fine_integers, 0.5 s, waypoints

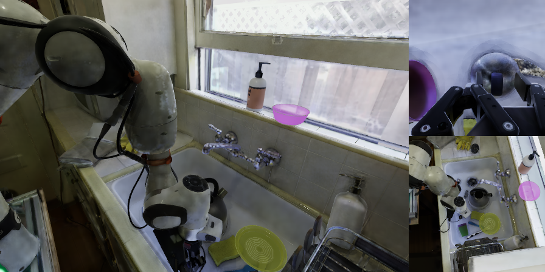R 400 -208 -137, -6 2 -100, 12 99 1, 49. Camera 173 -534 559, 58 67 -47, 76 -65 1
40043,-20763,-13709,-1810,-30726,-238,4864

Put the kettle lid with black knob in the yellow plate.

40597,-21065,-14342,-1660,-30908,-52,4
